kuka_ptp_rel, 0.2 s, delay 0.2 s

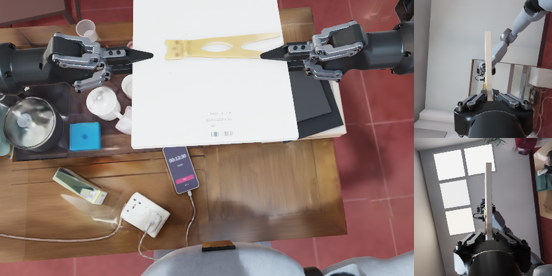R joints -129 -18 130 101 -121 -42 48, 363 -81 701, 0 100 -1, -14 -1 -99, 15. L joints 113 18 -110 -100 -57 -46 45, 378 79 697, 1 -100 0, -14 0 -99, 11. Camera 166 15 1139, 22 -2 -98, -8 -100 0

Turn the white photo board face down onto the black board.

R: PTP_REL {A1 -0.09, A2 -0.16, A3 -0.05, A4 0.07, A5 -0.28, A6 -0.03, A7 -0.28}
R: GRIP(43.9)
L: PTP_REL {A1 -0.01, A2 0.04, A3 0.01, A4 -0.06, A5 0.03, A6 0.00, A7 0.05}
L: GRIP(0.0)
